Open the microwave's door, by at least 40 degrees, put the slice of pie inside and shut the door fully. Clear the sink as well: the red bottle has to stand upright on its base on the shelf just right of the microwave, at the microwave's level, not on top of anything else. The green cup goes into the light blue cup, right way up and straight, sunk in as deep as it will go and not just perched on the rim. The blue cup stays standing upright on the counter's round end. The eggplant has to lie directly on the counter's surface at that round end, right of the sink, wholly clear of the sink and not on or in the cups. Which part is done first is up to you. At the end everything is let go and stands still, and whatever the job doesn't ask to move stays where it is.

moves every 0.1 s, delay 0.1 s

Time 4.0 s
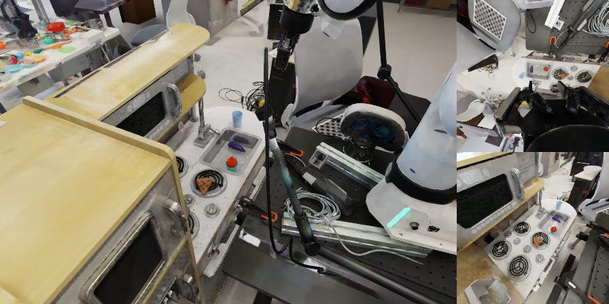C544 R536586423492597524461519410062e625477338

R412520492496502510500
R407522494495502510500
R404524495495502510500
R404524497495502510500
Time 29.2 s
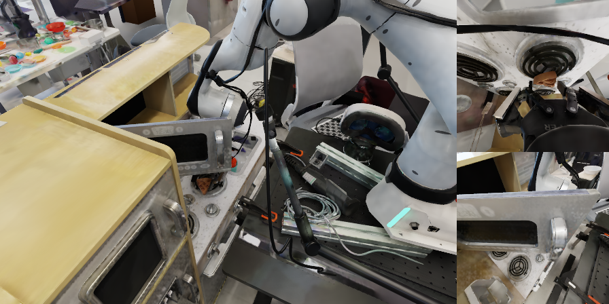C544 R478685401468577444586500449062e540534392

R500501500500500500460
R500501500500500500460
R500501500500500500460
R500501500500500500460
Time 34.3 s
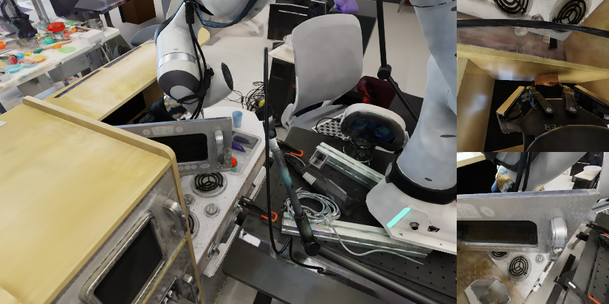C544 R430628408420558512486501401054e542507361

R502502498499500499532
R502502498499500499532
R502502498499500499532
R501500499500500500525
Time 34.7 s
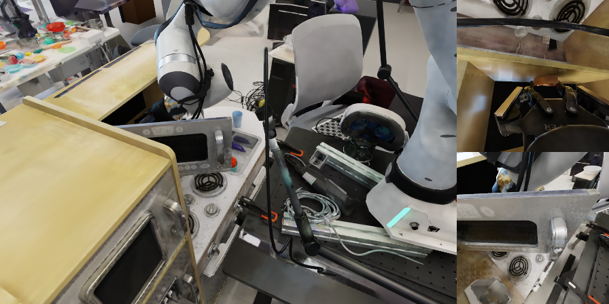C544 R430629408420559511486500401066e541507361

R500495500500500500516
R500493502500500501507
R499493502
R499493502
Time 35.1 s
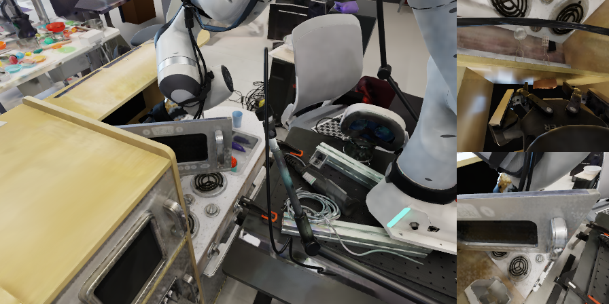C544 R430630407420559511486500401087e541508361

R500493502
R501494502
R501495501
R501497499
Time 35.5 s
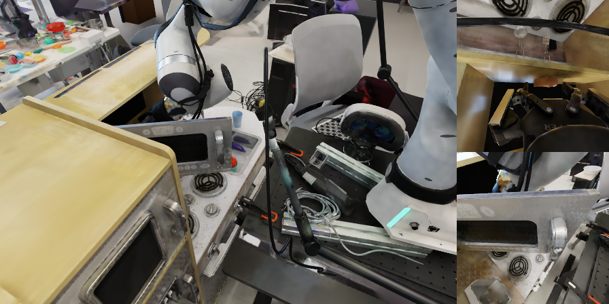C544 R430629408420559511486500401086e541508361

R502499498
R503499497
R504498497
R507493497
R510488497e506489486
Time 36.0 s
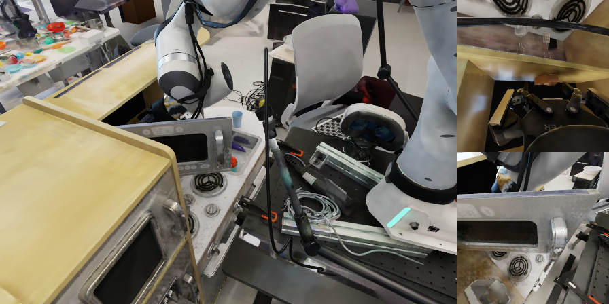C544 R430628408420558511486500401086e542507361

R525480495e516477482
R538473493
R559470487500499499500
R575468484
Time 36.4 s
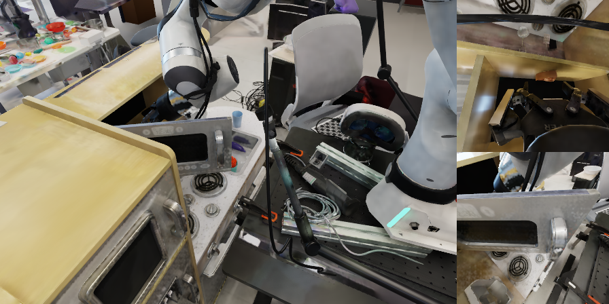C544 R435624408421560512486501401086e546502359

R581464483500495495500
R581459483500491491500e570448492
R566459484500490489500e564457493
R551461486500491488500
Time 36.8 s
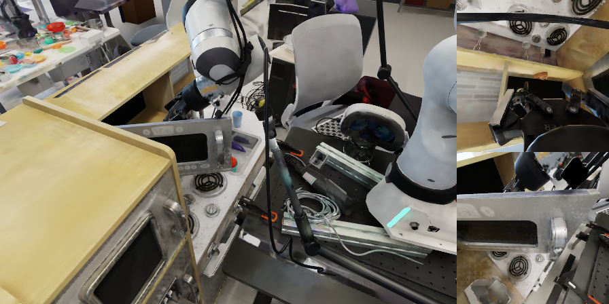C544 R456615405425566508491502400086e560489357

R537468486500492488500
R530475488500493489500
R525481489500494489500
R523485490499495490500
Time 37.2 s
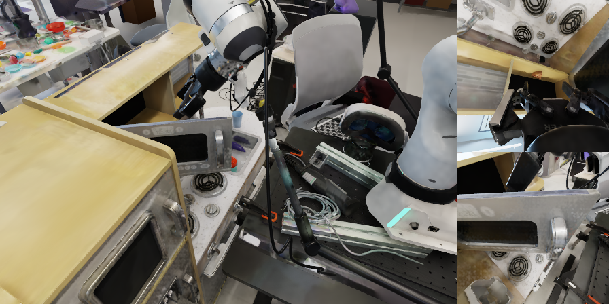C544 R467605403433574502501503400086e573481356

R522486491499495490500
R521486492499496491500
R522485492500496491500
R522484493500497491500
